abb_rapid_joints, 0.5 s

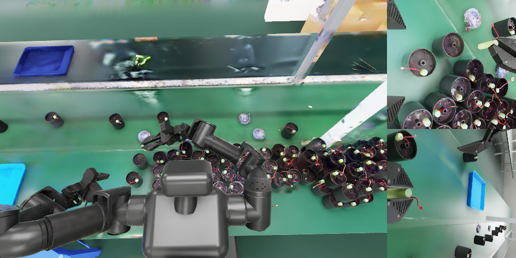R joints -43 -18 57 -102 -28 35 45, 358 232 176, -16 89 -42, 98 18 1, 15. L joints -27 149 -91 -144 55 -21 -20, 167 353 174, 41 -40 -82, -69 -72 0, 97. Camera -101 -36 1227, 46 1 -89, -2 -100 -2
T_ROB_R: MoveAbsJ [-42.8,-17.8,57.2,-102.1,-27.8,34.6,44.6], vmax, fine, tool0;
T_ROB_R: g_MoveTo 15.4;
T_ROB_L: MoveAbsJ [-27.4,149.1,-91.1,-143.9,54.5,-21.3,-20.2], vmax, fine, tool0;
T_ROB_L: g_MoveTo 97.4;

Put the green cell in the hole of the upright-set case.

T_ROB_R: MoveAbsJ [-38.0,-12.2,59.5,-92.3,-24.1,23.8,43.6], vmax, fine, tool0;
T_ROB_R: g_MoveTo 0.0;
T_ROB_L: g_MoveTo 98.6;
